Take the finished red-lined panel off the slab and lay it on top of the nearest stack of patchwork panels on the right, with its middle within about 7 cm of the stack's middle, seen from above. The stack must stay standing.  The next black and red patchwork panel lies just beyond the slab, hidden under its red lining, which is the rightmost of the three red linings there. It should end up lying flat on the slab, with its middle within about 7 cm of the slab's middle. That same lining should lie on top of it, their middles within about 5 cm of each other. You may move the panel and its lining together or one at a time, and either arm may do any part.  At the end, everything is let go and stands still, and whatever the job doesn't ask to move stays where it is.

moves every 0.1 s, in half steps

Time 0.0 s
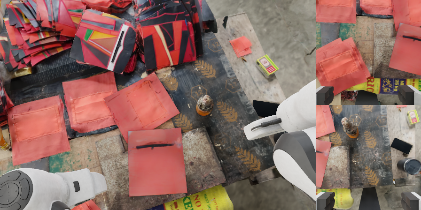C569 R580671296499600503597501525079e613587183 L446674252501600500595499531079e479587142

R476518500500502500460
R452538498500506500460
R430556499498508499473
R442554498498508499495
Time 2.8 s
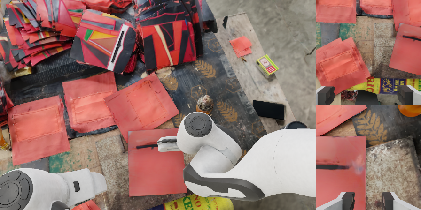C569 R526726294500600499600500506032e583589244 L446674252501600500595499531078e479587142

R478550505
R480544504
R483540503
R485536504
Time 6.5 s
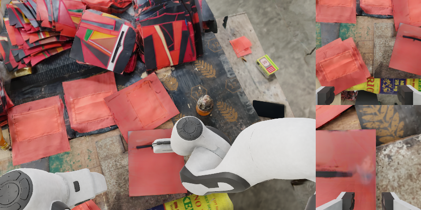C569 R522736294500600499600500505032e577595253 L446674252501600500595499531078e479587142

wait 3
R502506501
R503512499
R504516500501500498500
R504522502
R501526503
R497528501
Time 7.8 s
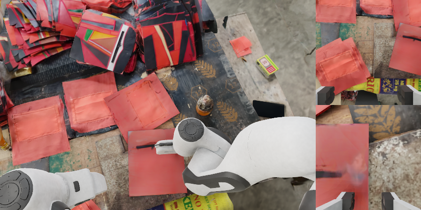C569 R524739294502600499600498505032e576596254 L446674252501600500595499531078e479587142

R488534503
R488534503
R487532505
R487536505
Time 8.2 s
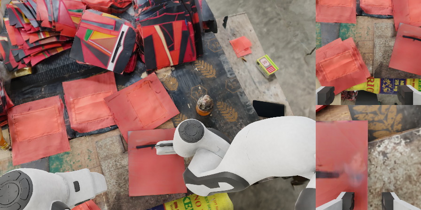C569 R524740294502600500600499505032e575597254 L446674252501600500595499531078e479587142

R487540505
R500500500500500500500
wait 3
R500506500
R500510500
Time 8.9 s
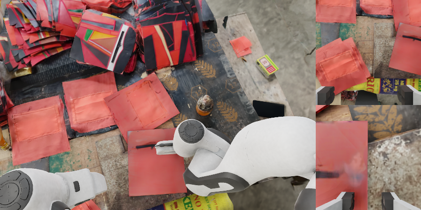C569 R524740294501600500600499506032e575597254 L446674252501600500595499531078e479587142

R500510500500500500468
R500510500500500500468
R500510500500500500482
R500510500500500500491
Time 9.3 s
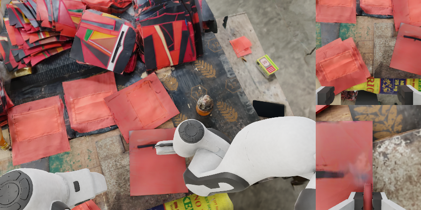C569 R524740294501600500600499506009e575597254 L446674252501600500595499531078e479587142

R500510500500500500491
R500510500500500500491
R500510500
R500510500
R500510500
R500510500
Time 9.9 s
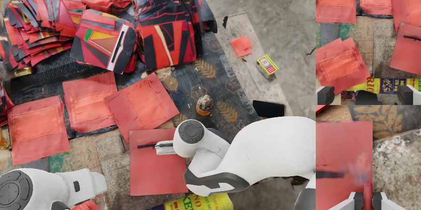C569 R524740294501600500600499506009e575597254 L446674252501600500595499531078e479587142

R500510500
R500510500
R500510500
R500510500
R491480496
R484450493
R475422491
R470394489
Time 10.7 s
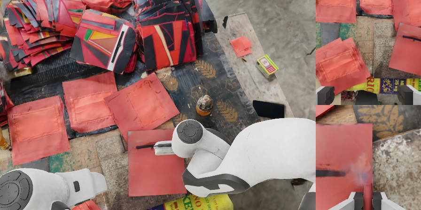C569 R523739293501600500600499505009e576596253 L446674252501600500595499531078e479587142

R469376490
R471368491
R473370492
R475374493502496501491
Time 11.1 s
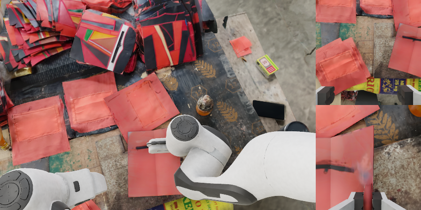C569 R518722292501600501600499504009e581589242 L446674252501600500595499531078e479587142

R472376494504494502491
R470378493506492501491
R468380494508490501491
R464380492507490503491
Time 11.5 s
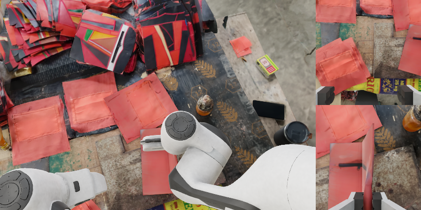C569 R513707292501600505600499507009e586585233 L446674252501600500595499531078e479587142

R465380495507490503491
R464380497505490502491
R465374509512490503491
R463370518518490504491
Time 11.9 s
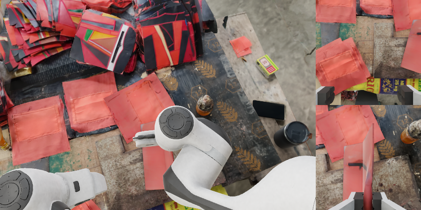C569 R509692295499599511600500510009e589582225 L446674252501600500595499531078e479587142

R466366535528488506491
R471362549535488505491
R477364560540488505491
R481364571543492506491
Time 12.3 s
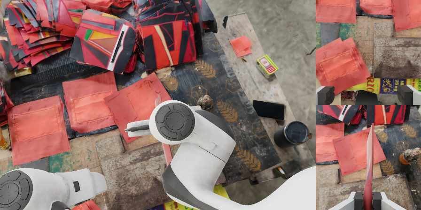C569 R505675303495596528599501516009e592581220 L446674252501600500595499531078e479587142

R482366578545492507491
R480368579545492507491
R482404553532494506491
R488438527518498504491
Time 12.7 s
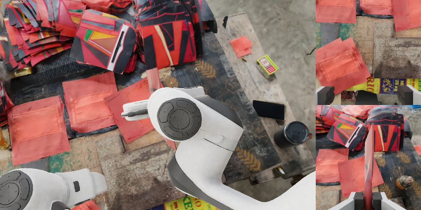C569 R503660314491588546598499520009e594581218 L446674252501600500595499531078e479587142

R490464507507498503491
R490476498
R491478496
R491478496
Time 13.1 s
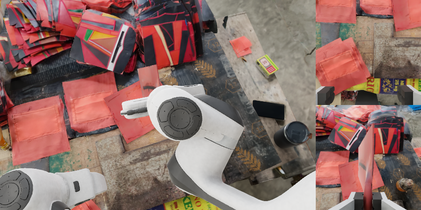C569 R503659314491588547598500520009e594581218 L446674252501600500595499531078e479587142

R493480497
R497484497
R501490498
R503496499
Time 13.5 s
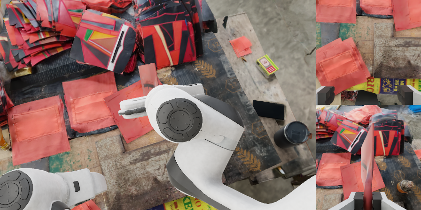C569 R501656314490587549598500520009e594581217 L446674252501600500595499531078e479587142

hold
R503502499
R502504496
R502504496
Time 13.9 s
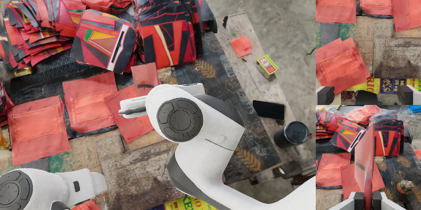C569 R502656314490587549598500520009e594581217 L446674252501600500595499531078e479587142

R502502496
R501502498
R503502499
hold
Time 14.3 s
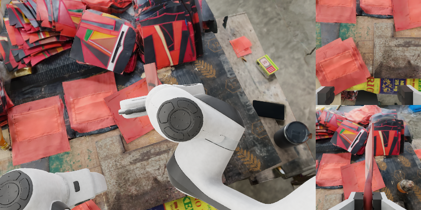C569 R502656314489587548598501520009e594581217 L446674252501600500595499531078e479587142

hold
hold
hold
hold
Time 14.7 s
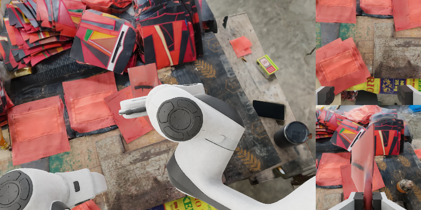C569 R502656314490587548598500520009e594581217 L446674252501600500595499531078e479587142

hold
hold
hold
hold
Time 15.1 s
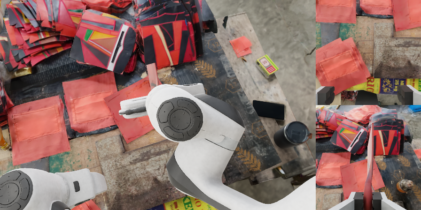C569 R502656314490587548598500520009e594581217 L446674252501600500595499531078e479587142

hold
hold
hold
hold
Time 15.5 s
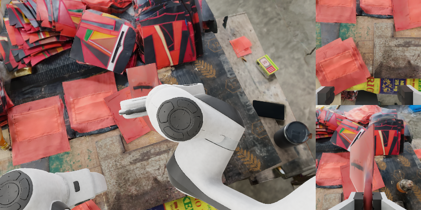C569 R502656314490587548598500520009e594581217 L446674252501600500595499531078e479587142

hold
hold
hold
hold
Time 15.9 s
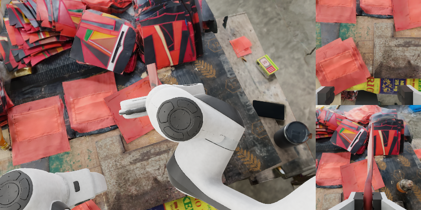C569 R502656314490587548598500520009e594581217 L446674252501600500595499531078e479587142

hold
hold
hold
hold
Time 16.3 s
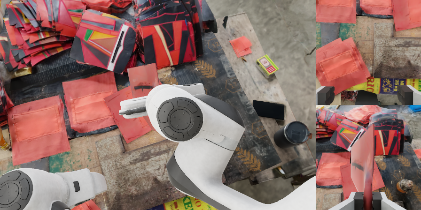C569 R502656314490587548598500520009e594581217 L446674252501600500595499531078e479587142

hold
hold
hold
hold
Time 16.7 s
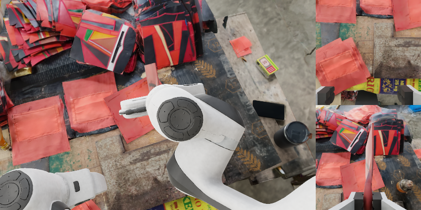C569 R502656314490587548598500520009e594581217 L446674252501600500595499531078e479587142

hold
hold
hold
hold
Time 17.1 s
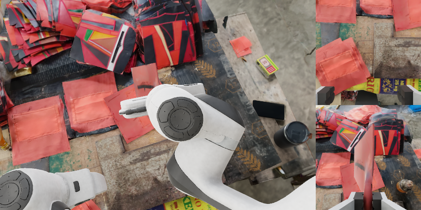C569 R502656314490587548598500520009e594581217 L446674252501600500595499531078e479587142

hold
hold
hold
hold
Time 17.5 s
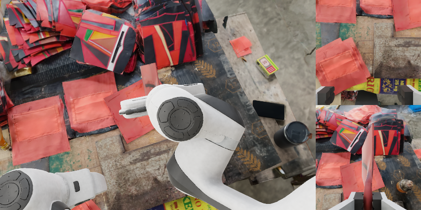C569 R502656314490587548598500520009e594581217 L446674252501600500595499531078e479587142

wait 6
R489498528506500501491
R481496557510500502491
R470494585514500502491
R469496578512500503491
R461500592511500505491
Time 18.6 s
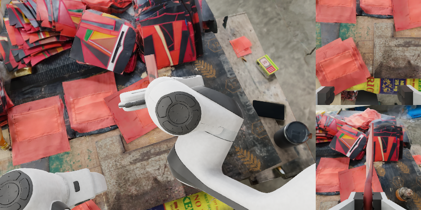C569 R501655321490584553598498521009e593581221 L446674252501600500595499531078e479587142

R455500598511500505491
R450498611513500506491
R456500592510502507491
R455504598510502507491
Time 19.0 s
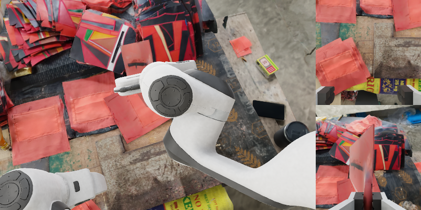C569 R498654332489582557598498522009e589583229 L446674252501600500595499531078e479587142

R454506602510502507491
R452506612512500508491
R458506593510500507491
R457518595506502505491
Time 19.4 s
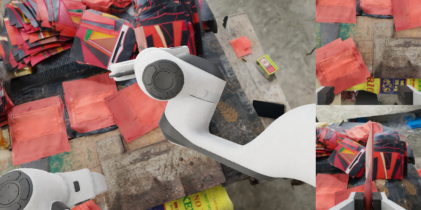C569 R494654342488579560597498523009e586586238 L446674252501600500595499531078e479587142

R455528598505502504491
R451532608504502506491
R460528589502502505491
R458532593
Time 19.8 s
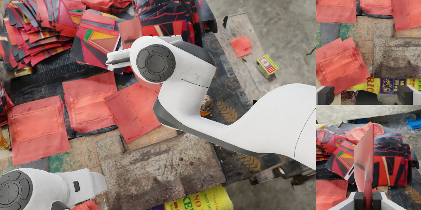C569 R490657353487579560598499522009e582591247 L446674252501600500595499531078e479587142

R456534597
R454536607
R462532588
R469538593
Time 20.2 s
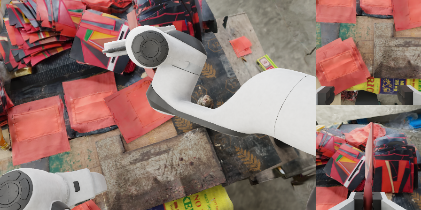C569 R487661363486579560598500522009e578597256 L446674252501600500595499531078e479587142

R473540598
R475542603
R498546602501502498491
R518550596499502497491
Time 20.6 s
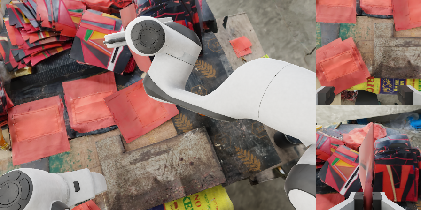C569 R486666372486579560597500522009e575602263 L446674252501600500595499531078e479587142

R540552586496502498491
R554550579494502499491
R560550576
R561550574
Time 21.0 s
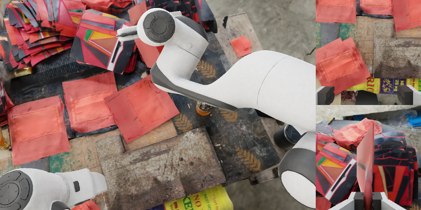C569 R495673382489581558598498521009e577607268 L446674252501600500595499531078e479587142

R543542561
R541546560
R541552560
R536552556
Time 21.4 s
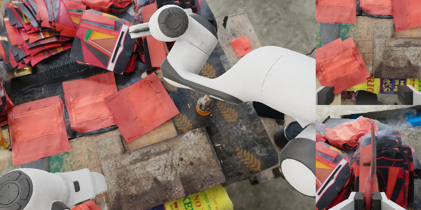C569 R503678389489581558598497521009e579609272 L446674252501600500595499531078e479587142

R544556564
R548556568
R544550564
R550548564
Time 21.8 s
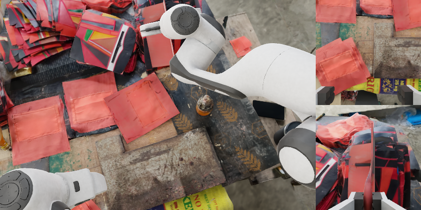C569 R511685395489581558598497521009e581613276 L446674252501600500595499531078e479587142

R556546565
R549538557
R559534555
R567532555
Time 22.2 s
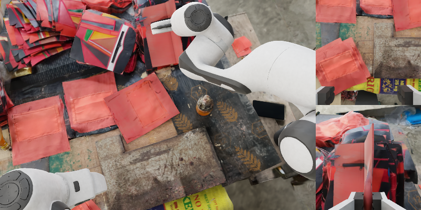C569 R520689401489581557598498521009e584615279 L446674252501600500595499531078e479587142

R556524545
R561530550
R562536552
R549534546
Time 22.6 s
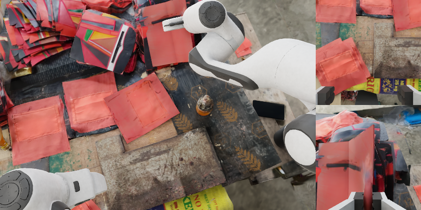C569 R530692405490581558598497521009e588617281 L446674252501600500595499531078e479587142

R549544553
R549552562
R536548556499498506491
R532554561499500506491
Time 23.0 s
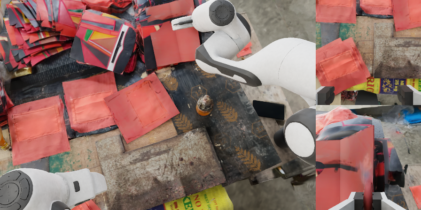C569 R537697410490582557598497522009e590621284 L446674252501600500595499531078e479587142

R524552559501500507491
R519552559501500507491
R511542549501500507491
R510538546501500507491
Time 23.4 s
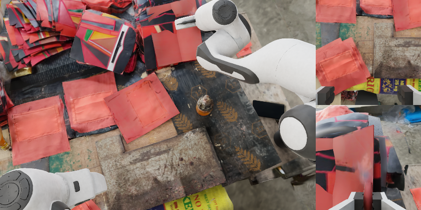C569 R540703415489582557597497522009e591627287 L446674252501600500595499531078e479587142

R507534543501502507491
R508532541501502507491
R510530537502502505491
R509530535
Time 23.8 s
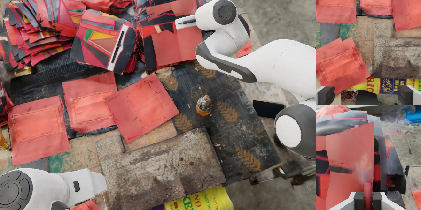C569 R541706418489581557597497523009e591632289 L446674252501600500595499531078e479587142

R509528533
R509528533
R509528533
R509524528
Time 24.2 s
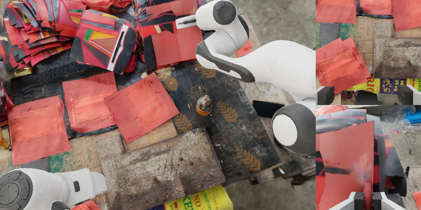C569 R541708420489581558597497523009e591635290 L446674252501600500595499531078e479587142

R506520525
R506516520
R505514518
R505514518
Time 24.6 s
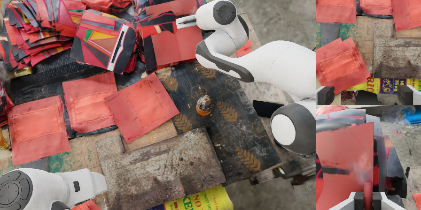C569 R542708421489581558597497523009e591636291 L446674252501600500595499531078e479587142

R504514515
R505514513
R506510511
R503504508
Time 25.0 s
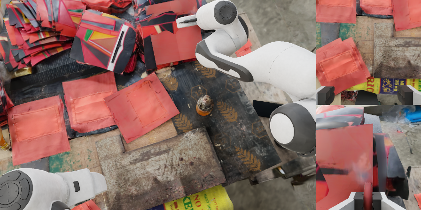C569 R542710423488581558598499522009e592639292 L446674252501600500595499531078e479587142

R500498504
R498496499
R497496497
R499498497
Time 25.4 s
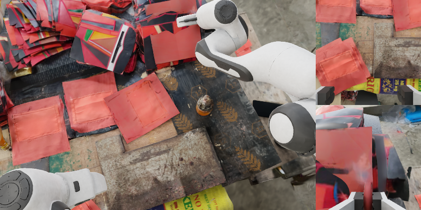C569 R542710423487581558598500522009e592640292 L446674252501600500595499531078e479587142

R500498496
R500498496
R500498496
R502498496
R502498496
R500498496
R500498496
R500498496
hold
R502498496
R502500496
R503500497
R503500497
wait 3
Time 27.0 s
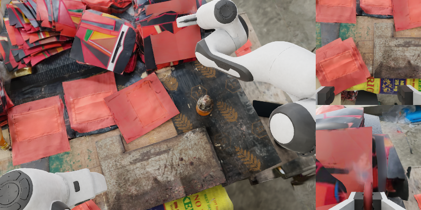C569 R542710423488581557598499522009e592639292 L446674252501600500595499531078e479587142

hold
hold
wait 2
R497500501499500502521
R497500501499500502521
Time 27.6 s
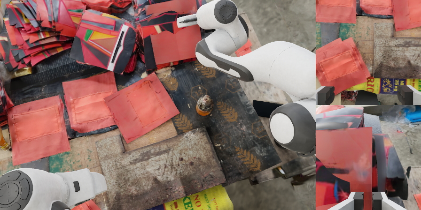C569 R542710423488581557598499522019e592639292 L446674252501600500595499531078e479587142

R497500501499500502519
hold
hold
hold
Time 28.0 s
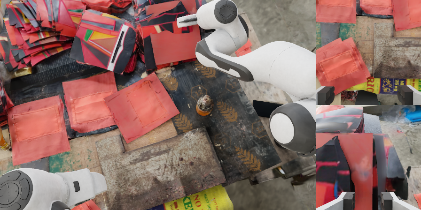C569 R542710423488581557598499522030e592639292 L446674252501600500595499531078e479587142

hold
hold
hold
hold
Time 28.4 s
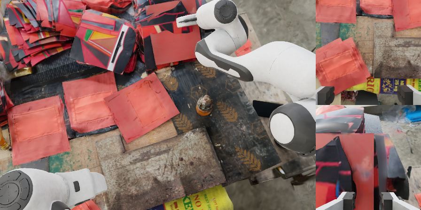C569 R542710423487581557598500522030e592639292 L446674252501600500595499531078e479587142

hold
R504502502
R504502502
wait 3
R501470478500496500500
R501438454498492499500
